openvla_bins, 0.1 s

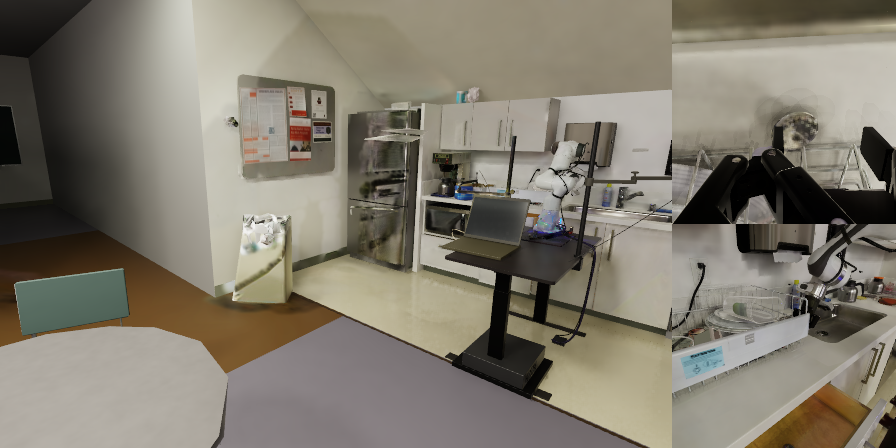R 1910 -179 3253, -33 79 51, -73 13 -67, 61. Camera 587, 0 -97 -23

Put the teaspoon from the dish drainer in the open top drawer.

128 128 128 128 128 128 172
